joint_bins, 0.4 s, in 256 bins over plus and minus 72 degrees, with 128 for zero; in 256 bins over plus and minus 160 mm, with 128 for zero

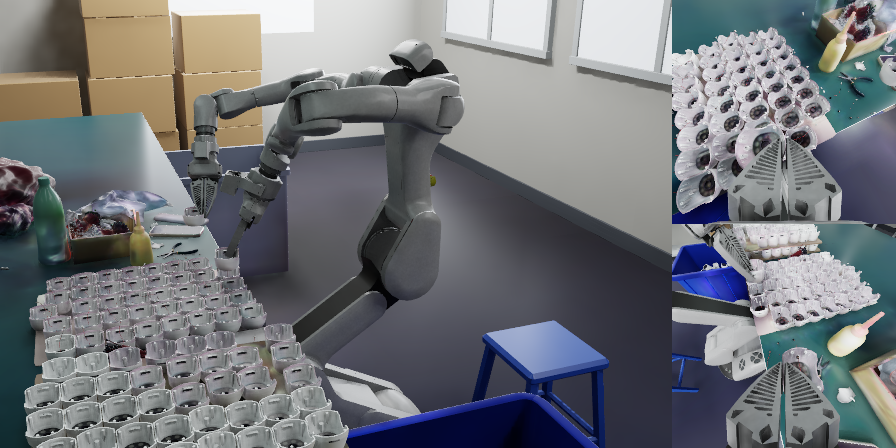R joints -63 -87 -32 -80 34 -1 76, 204 -421 122, 17 52 -84, 95 -30 0, 3. L joints -15 17 115 -117 -148 2 63, 192 -111 117, 40 -18 -90, -41 -91 0, 7. Base. Camera 549 1662 847, -32 -88 -34, -94 35 0

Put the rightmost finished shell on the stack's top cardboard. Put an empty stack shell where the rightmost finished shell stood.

128 128 128 128 128 128 128 0 134 92 124 163 119 129 127 0 128 128 128
